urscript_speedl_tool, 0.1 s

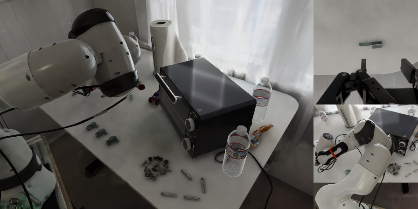R -496 594 934, -61 73 31, -50 -5 -86, 60. Camera 647, -5 62 78, 100 9 0

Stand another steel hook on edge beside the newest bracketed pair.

speedl(in_tool([0.004, -0.004, 0.014, -0.02, -0.02, -0.04]), a=5)
rq_move(81)
